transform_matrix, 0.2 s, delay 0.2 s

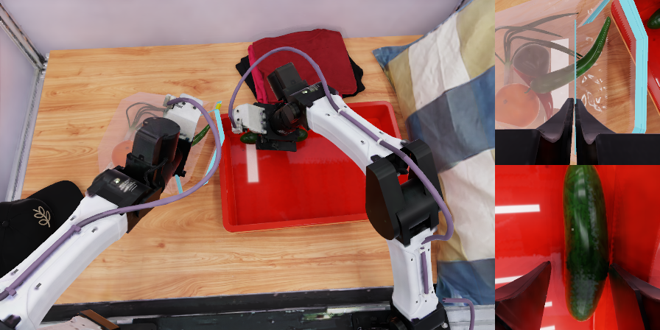R 451 -79 39, 19 37 -91, 98 0 21, 58. L 368 146 166, 79 -16 -59, -34 -92 -21, 1. Camera 11 17 866, 40 -2 -92, -5 -100 0
right matrix: -0.082 0.978 0.192 0.451 0.928 0.004 0.373 -0.079 0.364 0.209 -0.908 0.039; gripper: 0.058
left matrix: 0.511 -0.343 0.788 0.368 -0.369 -0.916 -0.160 0.146 0.776 -0.209 -0.595 0.166; gripper: 0.001

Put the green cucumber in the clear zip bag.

right matrix: -0.081 0.976 0.202 0.454 0.930 0.001 0.367 -0.074 0.358 0.218 -0.908 0.030
left matrix: 0.511 -0.344 0.788 0.368 -0.369 -0.916 -0.161 0.146 0.776 -0.208 -0.595 0.166; gripper: 0.000
